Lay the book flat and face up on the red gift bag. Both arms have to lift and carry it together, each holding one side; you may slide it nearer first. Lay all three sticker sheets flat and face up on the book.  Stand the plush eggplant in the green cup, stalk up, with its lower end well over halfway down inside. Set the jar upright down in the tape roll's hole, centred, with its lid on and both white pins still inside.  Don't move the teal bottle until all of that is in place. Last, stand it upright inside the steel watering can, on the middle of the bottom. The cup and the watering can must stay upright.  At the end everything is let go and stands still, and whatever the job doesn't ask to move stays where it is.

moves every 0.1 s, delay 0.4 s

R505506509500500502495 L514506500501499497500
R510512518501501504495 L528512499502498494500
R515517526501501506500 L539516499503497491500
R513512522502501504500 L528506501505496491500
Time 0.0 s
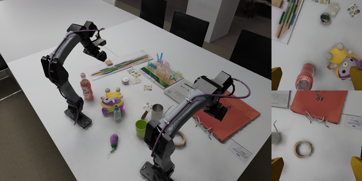C543 R584662387530588538577501436093 L440662498530588536580497440093

R510511525503500504494 L528501506506493489493
R507510528504500504494 L531501507506492487493
R507514533504499506500 L539508505505492487500
R506510527504500505500 L530504505504493489500
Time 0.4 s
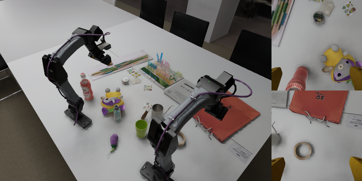C543 R587666391527590536576503435089 L449669497533589532578493438093

R505510527504500504494 L531502507504492488500
R504509530504500504494 L534503508504490486500
R503512536504499505500 L541510506503490485500
R503509529504499505500 L532506506502492488500
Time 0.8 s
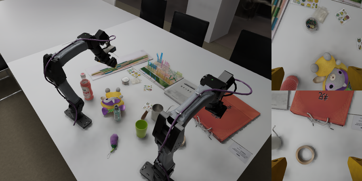C543 R590671397522591535575507434084 L458674497539586534579488440087

R503506529504500504494 L533504509502491486492
R502504531505500504494 L537506510502490485492
R502507537505499505500 L544513507500490484500
R501504530505499504500 L535508507500491487500
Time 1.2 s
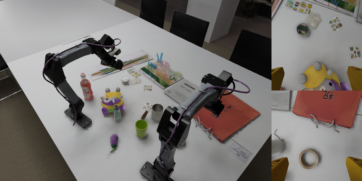C543 R591677404517592535575511435079 L467678496544582537581481444087

R501505530504499504494 L535505509500490486500
R499504531504499504494 L538504509500489484500
R499507537504499505500 L545510507499488483500
R498506529504500504500 L534508507499490486500
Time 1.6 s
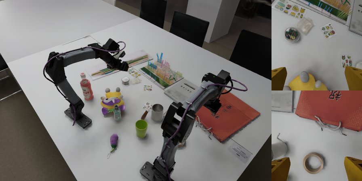C543 R591682412512593535574515435074 L477683496550577539582472449079

R497507529504500504494 L534506508498490485493
R497506530504500504494 L537504509498489483493
R496510535503499505500 L543507507497489482500
R495514538502499506494 L546512505496489482500
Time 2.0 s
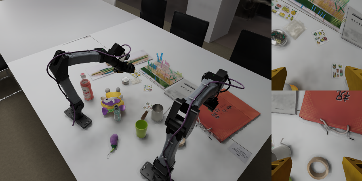C543 R591686418508593535574517435069 L486687496555573541582464455079

R493515538502500507494 L546511505495488480500
R493512535502500507500 L543507507496488480500
R492512534502500507494 L544506507495487479493
R491513535502500507495 L545506507494487479493
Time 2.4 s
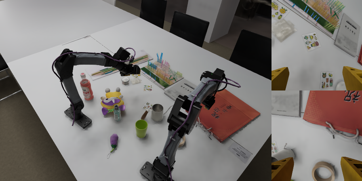C543 R590691426504594534573521435062 L498694497560568543580452464073

R491512531502500506500 L541505506495488480500
R489515532501501507495 L542503506494488479500
R488516533501501507495 L545499507494488477500
R489514530501501507500 L542496507495489479500
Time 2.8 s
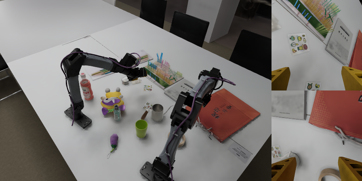C543 R589698436498594533572524435055 L510701497565562544575439475068

R486517530500500507500 L545495507494490478500
R484518531500500508500 L549491508494489476500
R486515527500500507500 L543487508495490478500
R482519526498500508500 L544491506494490478500
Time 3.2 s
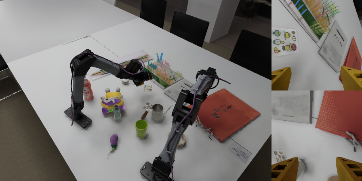C543 R587703443494595532570527434050 L519708496568558545570430486066

R480521525497501508500 L545493506493490477500
R482517520498501508500 L540491507494491479500
R478520517496501509500 L539494505493492480500
R479520516496501508500 L536492505493492480500
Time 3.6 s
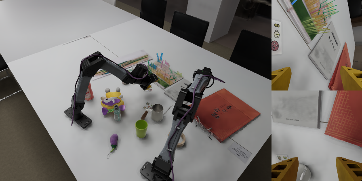C543 R583710452489594531569530434050 L531715496572551547559419499066

R480519517496501508500 L538491505494492480500
R481515509496500507500 L527490503496494484500
R482513505496500507500 L523490503496494486500
R483511503496500507500 L521489504497495487500
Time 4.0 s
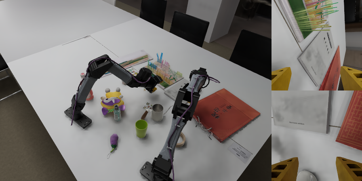C543 R580716459485594530567532433050 L542719496575545548547412509066

R483512504496500507500 L522489505497495487500
R483514503495500507500 L520492503498496489500
R482513502495500507500 L517493502498496490500
R483511501495500506500 L517492502499497490500
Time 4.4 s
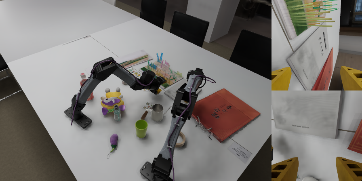C543 R577720464483594530566533433050 L549721496577540550537409517066

R484509501495500506500 L516492502499497490500
R485509500495499506500 L516492503499497491500
R485509500496499506500 L515492502499497491500
R486509496495499505500 L513490502500497492500
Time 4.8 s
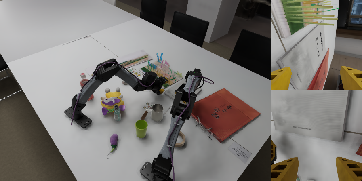C543 R575723466481594529565534432050 L553722497578538550531407521066

R487507495496500505500 L510490501500498493500
R488506495496500505500 L509490502501498494500
R489507495496499505500 L508490502501498494500
R489506495496499504500 L508490502501498495500
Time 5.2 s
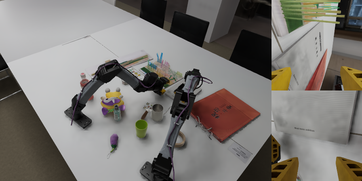C543 R573724468480594528564535432050 L555723497578536551528407523066

R489506495496499504500 L508490502501498495500
R490506495496499504500 L507492501501499496500
R492506496496499503500 L504495500501499497500
R496504497497500502500 L501499501
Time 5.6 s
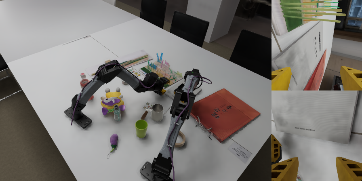C543 R573724468479594528564535431050 L556723497578535551526407524066

L500500501
R501495501
R502495502
R502496502
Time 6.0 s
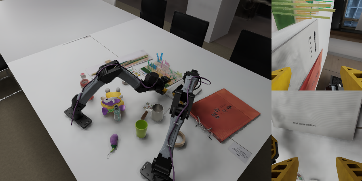C543 R570726466476594524563534431050 L558721497579531552522405523066

R501497501
R501497501
R501498500
hold
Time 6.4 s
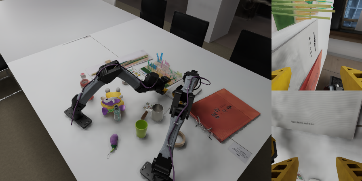C543 R570727466475594524563534430050 L558721497579531553522405523066

R501498500
hold
R501507502501502500500
R502513503502503500500
R502518503502504500500
R503513507504503500500
R505502511506503498500
R505498511506502498500
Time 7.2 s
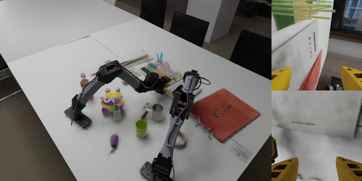C543 R570728466475594523562534430050 L558721497579531553522405523066

R504501508505501498500
R502503505504500499500
R502505504503500499500
R502505505504500499500
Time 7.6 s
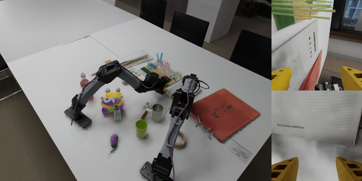C543 R570734465475594522560533427050 L558721497579531553522405523066

R503503505504500499500
R502502504503500499500
R502499504503500499500
R502500504503500499500
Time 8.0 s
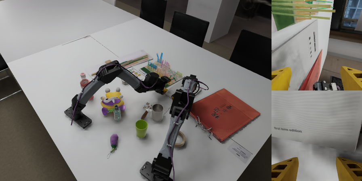C543 R570736466475594523560534427050 L558721497579531553522405523066

R502500504503500499500
R502499504503500499500
R502500504503500499500
R502500503
R502500502
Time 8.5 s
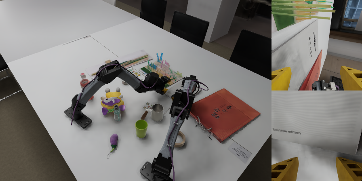C543 R570736466475594523560534427049 L558721497579531553522405523066

R502500501
hold
hold
hold
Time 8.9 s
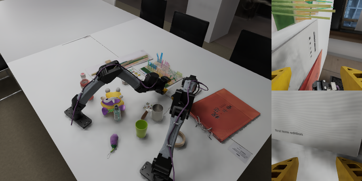C543 R570736467475593526560535428049 L558721497579531553522405523066

hold
R503498501500503500500
R506495503501506501500
R508495506501508501500
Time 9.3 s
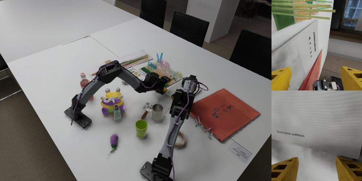C543 R570736467476593527560536428049 L558721497579531553522405523066

R507495507502509502500
R507495506502508501500
R508495506502508501500
R509496505502508502500
R508496504502507501500
R508496503502505501500
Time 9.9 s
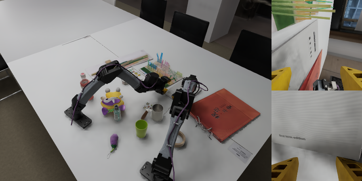C543 R570736469476593529556537426049 L558721497579531553522405523066

R507496503502503500500
R507496502
R507496502
R507496502
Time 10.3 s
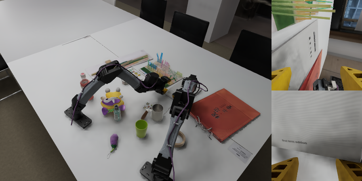C543 R571736470477592530550538422049 L558721497579531553522405523066

R506496502
R505496502
R504496501
R502496501
